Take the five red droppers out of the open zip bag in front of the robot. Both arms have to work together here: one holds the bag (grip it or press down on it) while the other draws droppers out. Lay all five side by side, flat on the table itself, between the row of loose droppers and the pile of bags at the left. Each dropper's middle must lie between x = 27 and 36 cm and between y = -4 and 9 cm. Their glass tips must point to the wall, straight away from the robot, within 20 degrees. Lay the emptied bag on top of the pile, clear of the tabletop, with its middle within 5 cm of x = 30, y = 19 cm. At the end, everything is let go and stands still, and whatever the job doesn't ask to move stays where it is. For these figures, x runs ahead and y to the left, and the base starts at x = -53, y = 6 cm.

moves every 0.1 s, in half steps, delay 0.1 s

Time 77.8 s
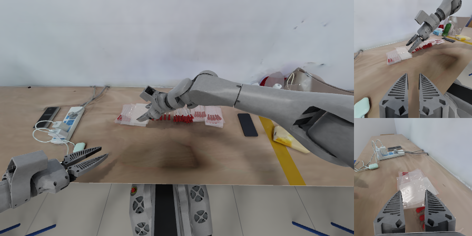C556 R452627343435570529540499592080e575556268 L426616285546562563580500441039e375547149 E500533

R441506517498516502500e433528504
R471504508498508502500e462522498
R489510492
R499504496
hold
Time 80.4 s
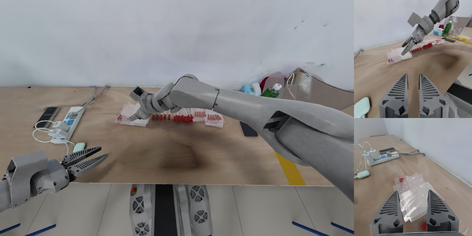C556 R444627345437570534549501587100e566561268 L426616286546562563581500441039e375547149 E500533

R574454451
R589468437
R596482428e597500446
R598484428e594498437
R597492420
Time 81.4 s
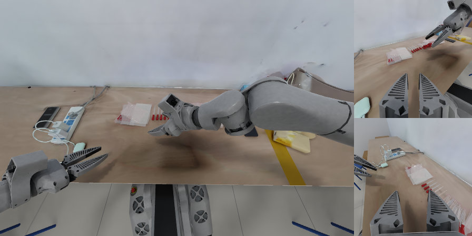C556 R479612316438570535549500587100e603552248 L426616286546562563581500441039e375547149 E500533

hold
R499498496
R498498498
hold
hold
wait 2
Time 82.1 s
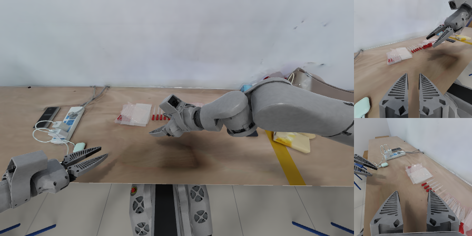C556 R480612316438570535549500587100e604551247 L426616286546562563581500441039e375547149 E500533

hold
hold
hold
hold
hold
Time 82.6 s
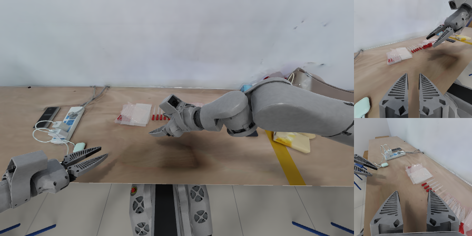C556 R480612316438570535549500587100e604551247 L426616286546562563581500441039e375547149 E500533

hold
hold
hold
hold
hold
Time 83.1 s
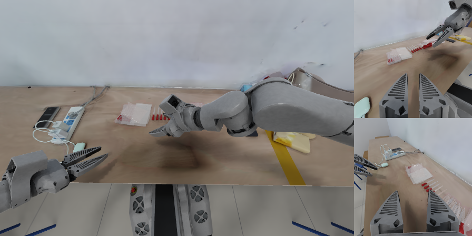C556 R480612316438570535549500587100e604551247 L426616286546562563581500441039e375547149 E500533

done
